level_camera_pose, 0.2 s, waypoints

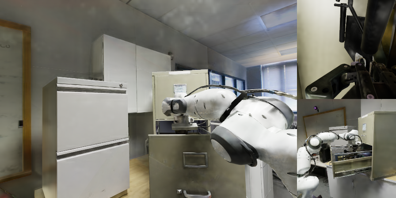R 188 304 860, -1 100 -1, -99 -1 12, 13. Camera 552, 0 -3 100, 100 3 0
R547576465499600499401499512013

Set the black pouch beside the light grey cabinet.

R548574466500600500401500512000
